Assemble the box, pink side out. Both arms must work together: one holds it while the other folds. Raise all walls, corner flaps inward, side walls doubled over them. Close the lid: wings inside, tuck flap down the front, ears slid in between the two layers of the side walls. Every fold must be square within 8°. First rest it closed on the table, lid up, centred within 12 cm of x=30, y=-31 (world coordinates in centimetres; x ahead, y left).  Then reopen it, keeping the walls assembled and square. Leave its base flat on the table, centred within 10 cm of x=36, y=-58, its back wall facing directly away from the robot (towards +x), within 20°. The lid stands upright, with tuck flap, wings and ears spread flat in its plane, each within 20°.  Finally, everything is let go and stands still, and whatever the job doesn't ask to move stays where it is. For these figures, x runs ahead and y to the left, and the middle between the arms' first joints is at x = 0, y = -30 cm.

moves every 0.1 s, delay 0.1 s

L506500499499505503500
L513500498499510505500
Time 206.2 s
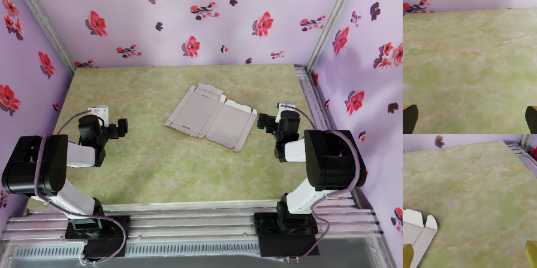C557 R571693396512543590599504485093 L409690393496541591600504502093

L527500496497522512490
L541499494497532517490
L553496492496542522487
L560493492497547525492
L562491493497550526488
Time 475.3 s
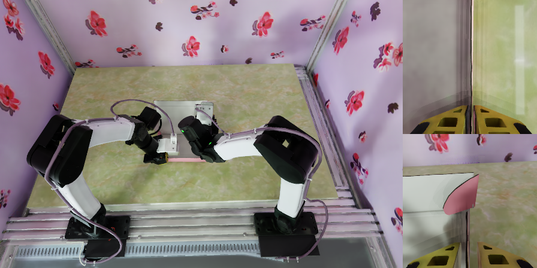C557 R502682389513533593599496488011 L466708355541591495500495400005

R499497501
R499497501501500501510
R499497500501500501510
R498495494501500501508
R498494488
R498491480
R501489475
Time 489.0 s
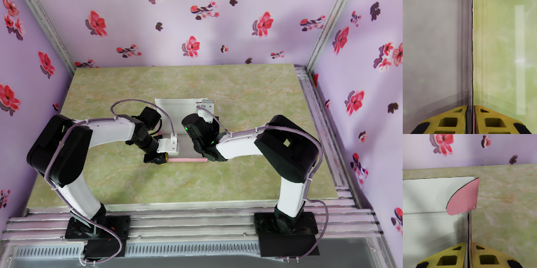C557 R502682392509532594600498491001 L466708355542591495499495400005

hold
R500500500499500500514
R500500500499500500506
hold
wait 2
R499498501
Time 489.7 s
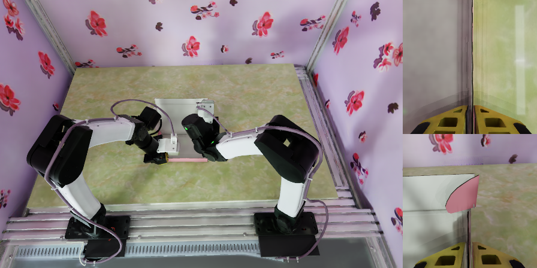C557 R502682391509533594600497491003 L466708355542591495499495400005

R499498501
R499497501501500501506
R498497501501500501506
R498497501501500501505
R498497501
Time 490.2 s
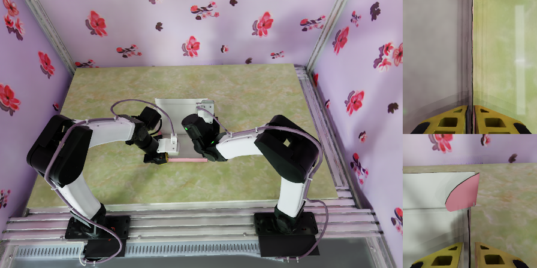C557 R502683391510533594600496491008 L466708355542591495499495400005

R498497501
R499497501
R499498501501500501513
R499498501501500501513
R499498501501500501507
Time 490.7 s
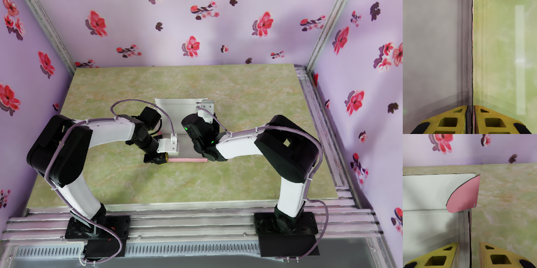C557 R502682391510533594600496491017 L466708355542591495499495400005

R499498501
hold
hold
R499498501501500501518
R499499500500500501518
R500499500500500500509
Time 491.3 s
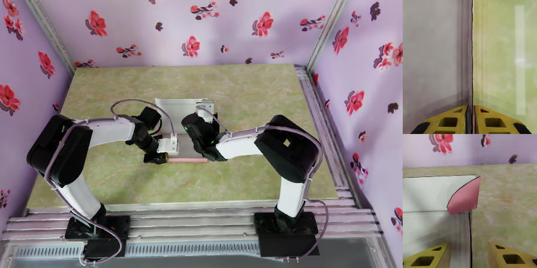C557 R502682392509533594600497491033 L466708355542591495499495400005

hold
hold
hold
R500501500500500500518
R500501500500500500518
R500501500500500500509
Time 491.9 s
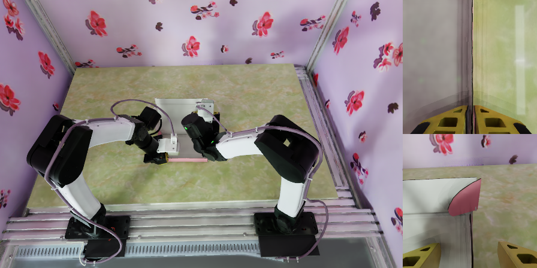C557 R502682392509533594600497491051 L466708355542591495499495400005

hold
hold
hold
R500501500500500500516
R500501500500500500516
R500501500500500500509
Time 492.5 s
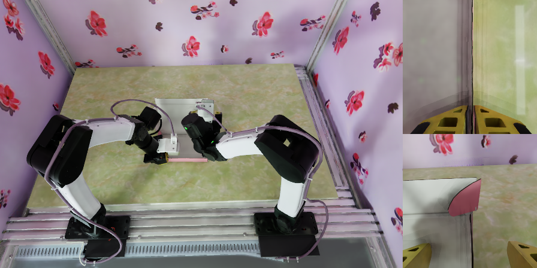C557 R502682392509533594600497491066 L466708355542591495499495400005

hold
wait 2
R501501499499500499507
R501501498499500499507
R501499497 L500500500500500500495
R501497496 L500500500500500500495
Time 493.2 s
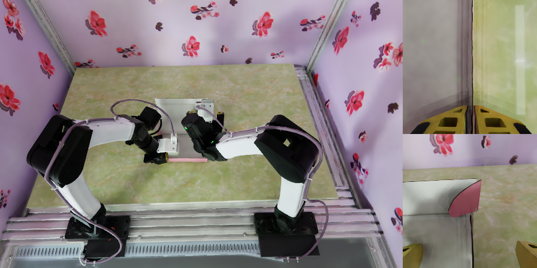C557 R502682392509532594600498491077 L466708355542591495499495400003

R502492497
R503487497499499500500
R503482498
R503476500
R503470501
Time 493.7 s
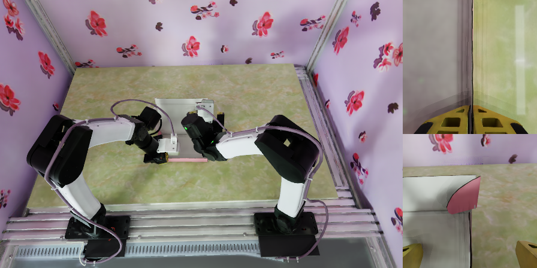C557 R502681392510533594600496491077 L466708355542591495499495400002

R504467501
R504470500
R503474499500497501500
R502480499499497500500
R501484498499497500500
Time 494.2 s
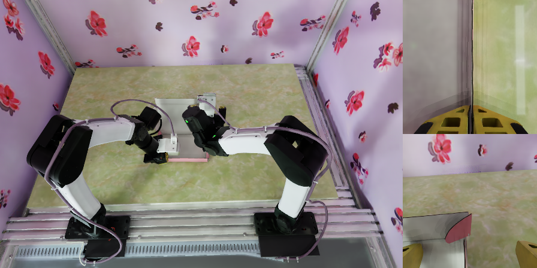C557 R504674393511532594599498489077 L466708355542591495499495400002

R499486498499496500500
R499486497499496500500
R499486497499496500500
R499486497499496501500
R499486497499496501500
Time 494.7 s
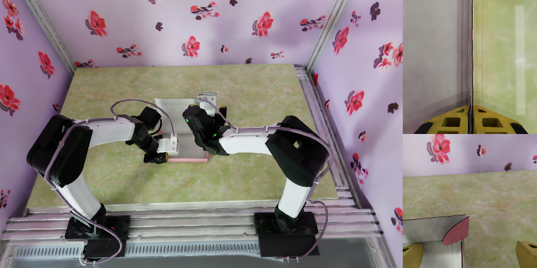C557 R504674393510533594599497490077 L466708355542591495499495400002

R498488498500497501500
R498493499
hold
R499503499
hold
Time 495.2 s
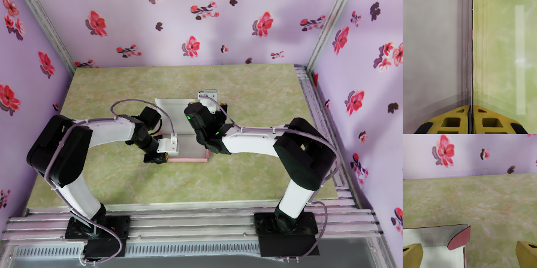C557 R504670393508533594600499492077 L466708355542591495499495400002

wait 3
R500501501
R500501502
R500502504
R501502506
R501503508500499500494
R500503508500499501494
R498503507500499501495
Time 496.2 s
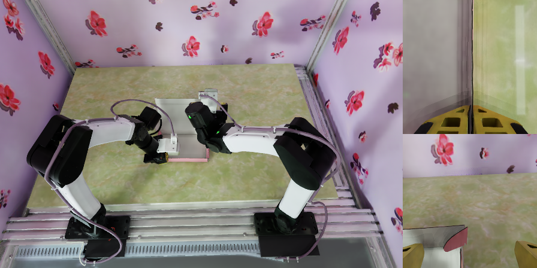C557 R505671393508533594600497493074 L466708355542591495499495400002

R497503506
R496502505
R497502504
R497503504
R497503504
R497503504
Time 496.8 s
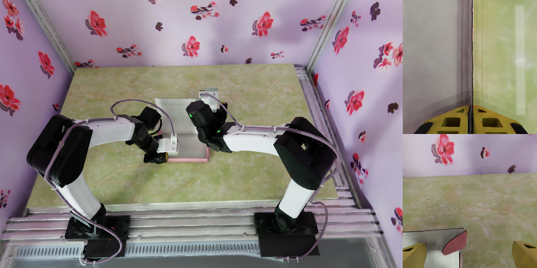C557 R505671394507534594600498493071 L466708355542591495499495400002

R498503503
R499504502
R499503501500500500485
R500502500500500500485
R500501500500500500493
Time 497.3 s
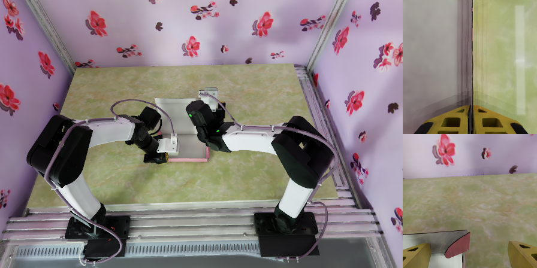C557 R504671395507533594600499493060 L466708355542591495499495400002

hold
hold
hold
R501501500500500499488
R501501499500500499488
R501501499500500500494
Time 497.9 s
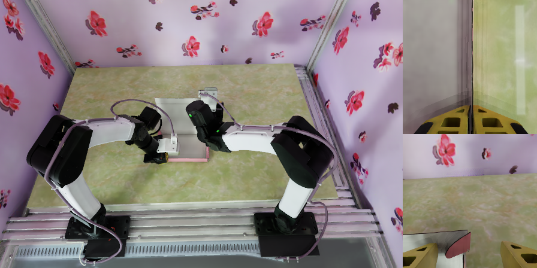C557 R504671395507533594600499494048 L466708355542591495499495400002

hold
hold
hold
R501502499500500500488
R501502499500500500488
R501502499500500500494
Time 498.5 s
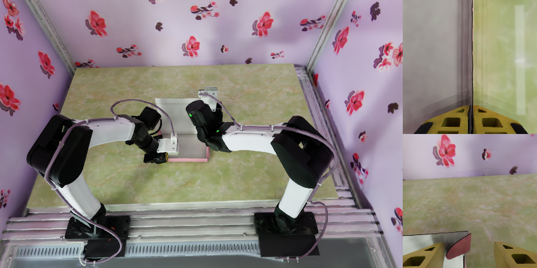C557 R504671395506532594600499494037 L466708355542591495499495400002

R501503499
R501503499
R501502499
R501501499499500499490
R500500499499500499490
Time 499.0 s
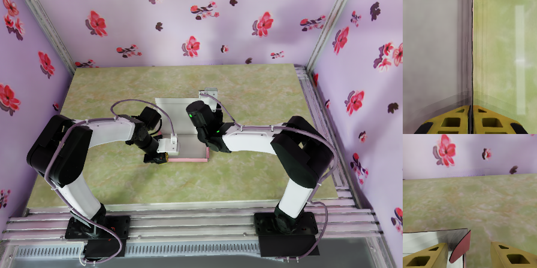C557 R504671395506533594600499494032 L466708355542591495499495400002

R500500499500500499486
R500500498500500499491
R500500498500500499488
R500500498500500499492
R501500498500500500494
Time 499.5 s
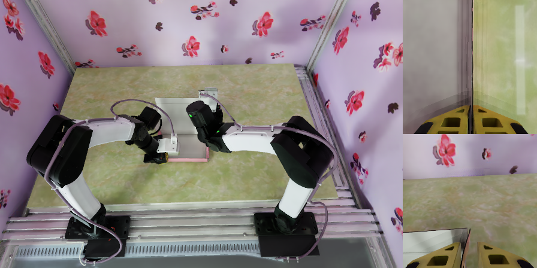C557 R504671395506533594600499494007 L466708355542591495499495400002

R501499498
R501499498500500500496 L500500500500500500509
R500498498
R501498499
R502498499
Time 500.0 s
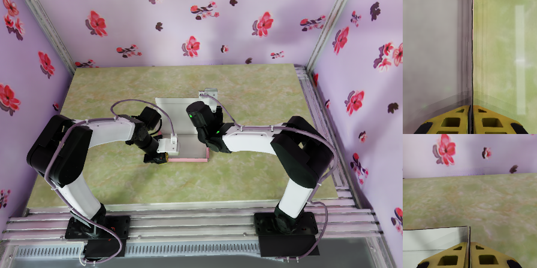C557 R504672395506533594600499494000 L466708355542591495499495400002

R502498499
R502498499 L500500500499500501514
R502498499 L500500500500500500505
R502498499
R501498499
R501498499
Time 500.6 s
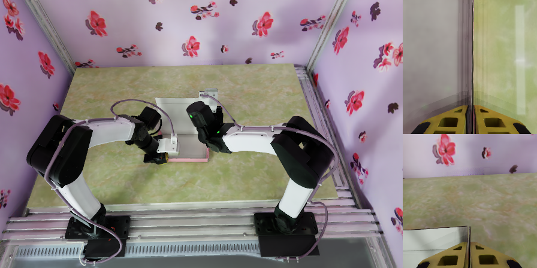C557 R504672395506533594600499494000 L466708355542591495499495400005

R501498500
R501498500
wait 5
R500499500500501500514
R500499500500501500506
hold
R499498501
R498497501
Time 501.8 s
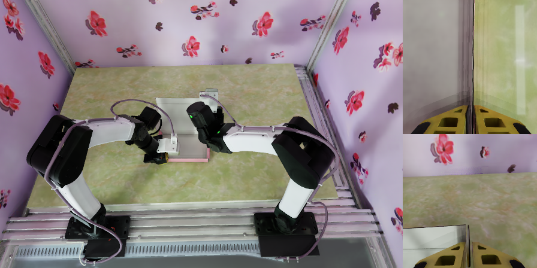C557 R505672394507533594600498493003 L466708355542591495499495400005

R498497501
R498497501
R498497501501500501508
R498497501500500501508
R498497501500500501505
R498498501
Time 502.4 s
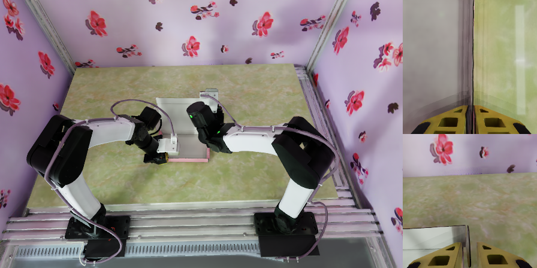C557 R505672394508533594600498493010 L466708355542591495499495400005

hold
hold
R499501500500499500515
R499501500500499500515
R499501500500499500508
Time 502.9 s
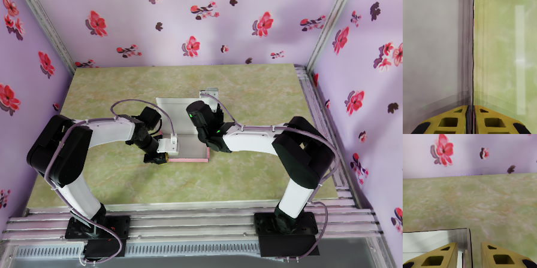C557 R505671395508533594600498493025 L466708355542591495499495400005

hold
hold
hold
R499501500500499500518
R499501500500499500518
R499501500500500500509
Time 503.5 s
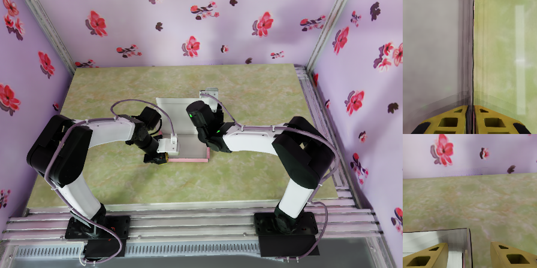C557 R505671395508533594600498493038 L466708355542591495499495400005

hold
hold
hold
R499501500500500500514
R499501500500500500514
R499501500500500500508
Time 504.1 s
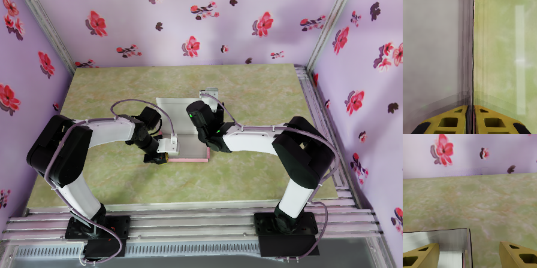C557 R505671395508533594600498493052 L466708355542591495499495400005

hold
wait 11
R500500498500500500505 L500500500500500500507
R500499495500500500505 L500500500500500500507
R501497488 L500500500500500500518
R503495483 L500500500499500500514
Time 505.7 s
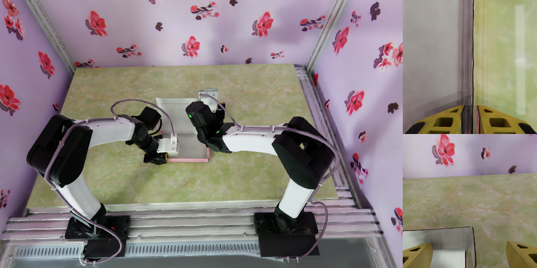C557 R503671394506533594600499494061 L466708355542591495499495400017

R506493477 L499497500500500500517
R511490474 L497494500500500500510
R514492472498500498500 L494487500500500500507
R516496472496497497500 L492480500
R517505472491489494500 L490474501
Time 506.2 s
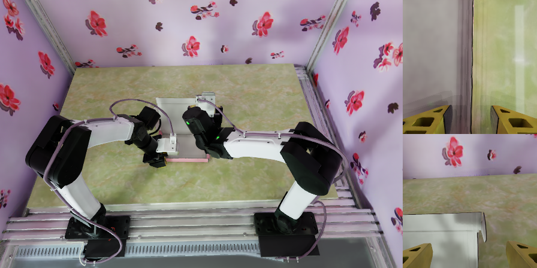C557 R501668387502532595600501497061 L465706355541591495500495400034

R514512473487482493500 L490471501
R510519473483473491500 L490474499499501500500
R507524472481466490500 L490477498499500499500
R507529471479463488500 L490480500500494495500
R503531468478460488500 L490480504502488491500
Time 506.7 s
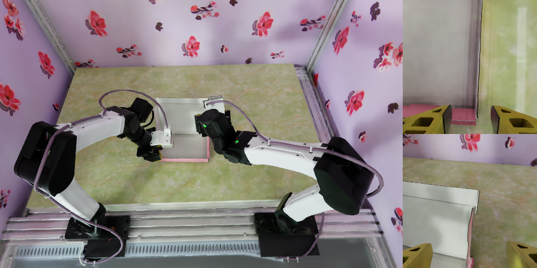C557 R506669379482543588598498520061 L461697357542591499503497400035

R498532464478458488494 L490479509504480486507
R498534461477457488494 L490482510504474482507
R495535459479456487494 L491482515506470480508
R492532459480456486500 L493479521508469478505
R486527461483456486500 L495476526510468477506
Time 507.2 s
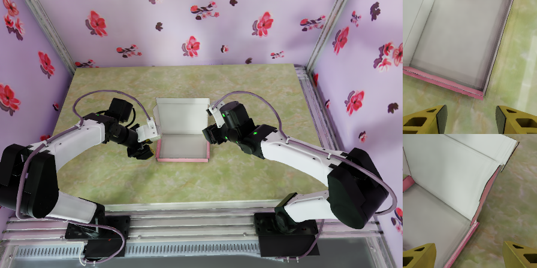C557 R508679370456568559577495563053 L453689360553582521536500407045

R482526465485456485500 L496475529511468476500
R484531466485457483495 L499477531512469477505
R488533465485458483495 L501478533514470478500
R490531465486459483495 L502479537516471479505
R491529464486460484500 L501480540518470481500
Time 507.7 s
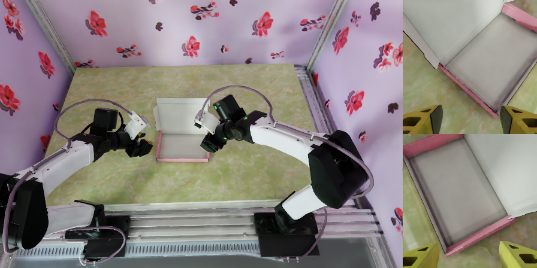C557 R502687364451582530543493590049 L451684365558566547566496425051

R493528467487466486500 L501478542520469482505
R493527467487471488500 L500474543522469482500
R496524471489480492500 L498473542522469483500
R498521476490487496500 L495474541521469484500
R501513480491492498500 L494475534518474486500
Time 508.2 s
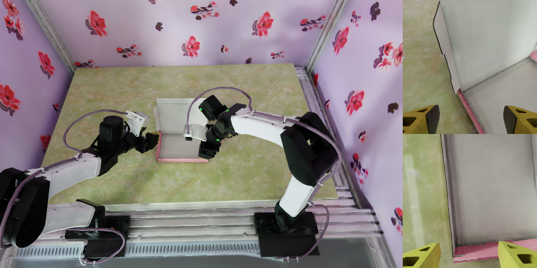C557 R498697360459591509510495599047 L453683374550548572585492447056

R502508482492495499500 L492475528517479488500
R502505483492496500500 L491478520514485492500
R502504483492496500500 L493483513511489495500
R502505484492496500500 L495487508508493497500
R503505484492497500500 L496491506507494498500
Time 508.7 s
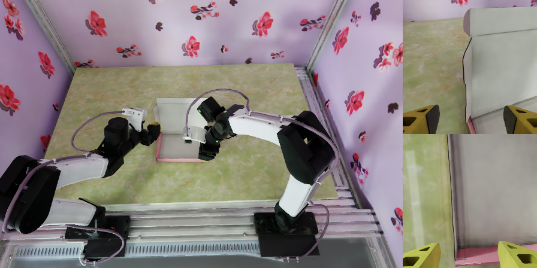C557 R497698359459591507507496600047 L452679381540536584592488462056

R503505485492497499500 L496493505506495498500
R504505488494498499500 L497493505506496498500
R504504491496499499500 L498494504505497499500
R503502496 L499493504504498499500
R502501498 L500493503503499499500
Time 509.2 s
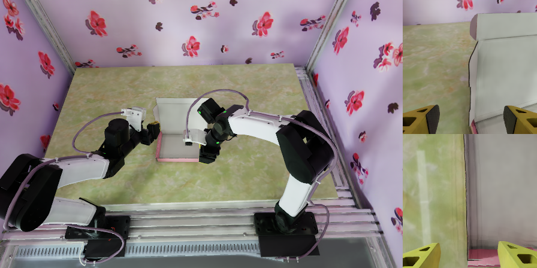C557 R498699355459591500504502600047 L451678382537533587593489465056

R502501499 L500496502
R502501500
hold
hold
hold
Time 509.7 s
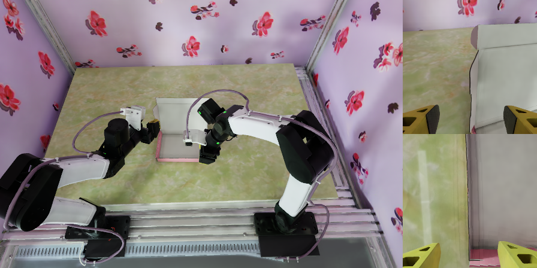C557 R498699355459591500504502600047 L451677382536530588593489466056

hold
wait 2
R499501500 L501501500500498501500
R499503500 L502501500499496502500
R497506501 L504500502499490503506
R495509501 L504499504499484505506
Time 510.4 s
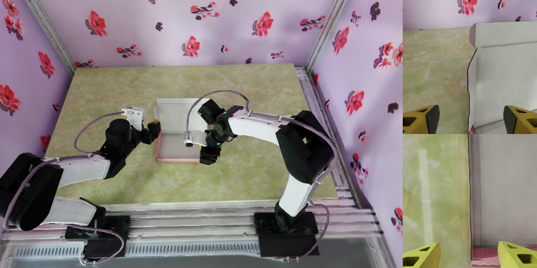C557 R498700354459591499504503600047 L453677381534531589594490467059

R493513502 L502498507498479506505
R490516503 L499495510498475507500
R489517505501501500495 L495495511498474507500
R488516507502502501495 L493497509498473508500
R488514507503502501500 L490500507498477508500
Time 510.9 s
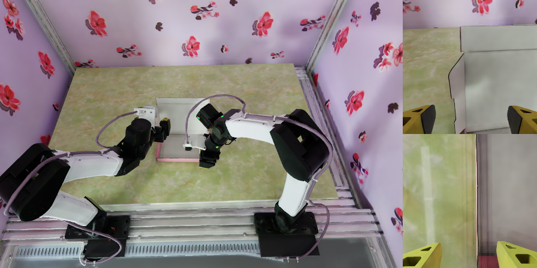C557 R498704353461592496503505600044 L458677383516534593599495485063

R488513507503502502500 L489501505498481507500
R490510508503502501500 L487501506498486505500
R492508508503503501500 L490502508499491504500
R493505508503503501500 L493503512499494503500
R494504507503502501500 L495503515499496502500
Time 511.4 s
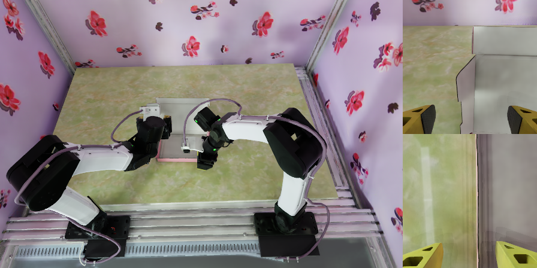C557 R496708353460592496503505600043 L457678385499536593600500501063

R495504507503502501487 L497500519500497501500
R495504507503502500487 L497497521
R495504506502502500479 L500496519
R496503506502502500485 L502495516
R498501506502501500484 L505493512
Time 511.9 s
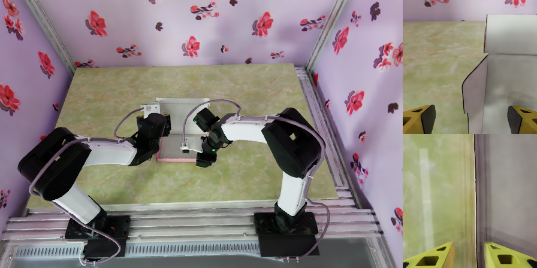C557 R495709353460591497503504600020 L455682390494538592600502506063

R499499505502501500491 L506492510
R499499503501501500491 L507491508502502499491
R500499502 L508492507502502500491
L509492507502502500486
L510493507501502500491
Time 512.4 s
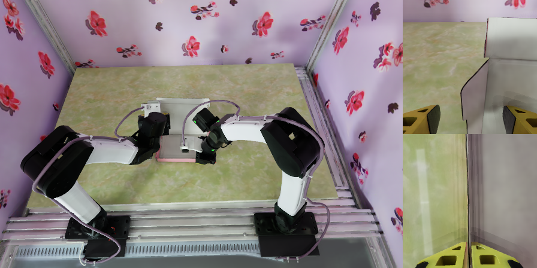C557 R494709354460591499505503600001 L455682391494537593600501506053

L508492506501501500493
L507492506
L506494504501501500491
L505495504501501501493
L505496503
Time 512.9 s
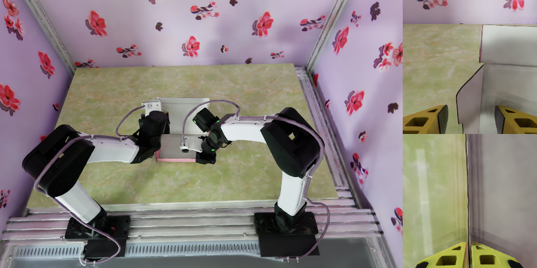C557 R494709354460592499505503600001 L456681392494537593600501506040

L505496503
L505495503
L503496503
L501498501500500501487
L499500500499500501487
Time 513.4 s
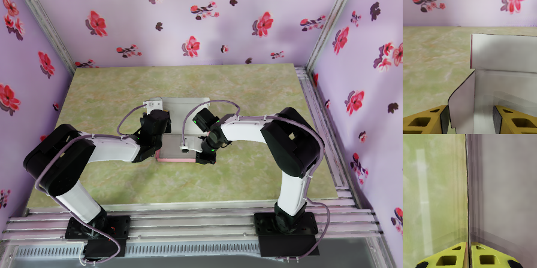C557 R494709354460592499505503600001 L458680393495536593600501505032

L499501500499500501493
hold
L499502499
L498502499
L499502499499500500487
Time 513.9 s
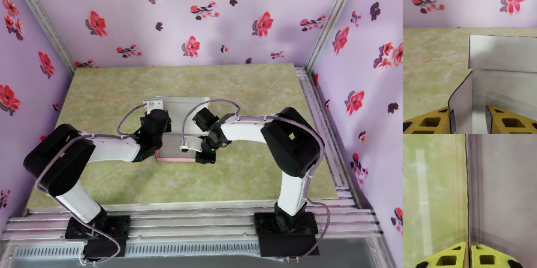C557 R494709354459591500505503600001 L458680393495535593600501505026

L499502499499500500487
L499501499500500500493
hold
hold
hold
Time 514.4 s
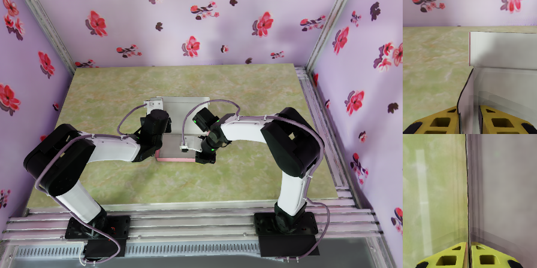C557 R494709355459591500505503600001 L458680393495536593600501505014

L499500500500500500493
L499500500500500500493
hold
hold
hold
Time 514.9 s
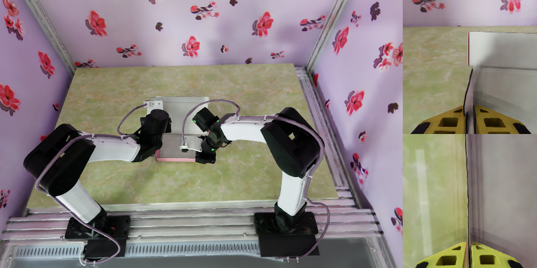C557 R494709355459591500505503600001 L458680393495536593600501505005

hold
L500500499500500500495
L500500499500500500495
L499500498502499500500
L498500497503499500500
